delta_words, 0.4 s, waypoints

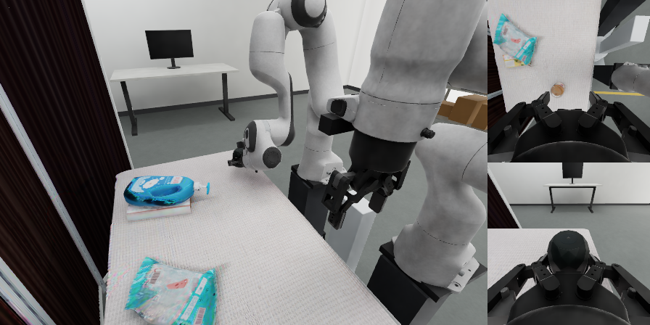R -20 537 924, -34 50 80, 92 1 38, 80. L 186 277 292, -2 100 1, 91 2 42, 85. Camera 598, 0 51 86, 100 1 0

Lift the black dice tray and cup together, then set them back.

R up 2 near 10 tipright 1 close 40
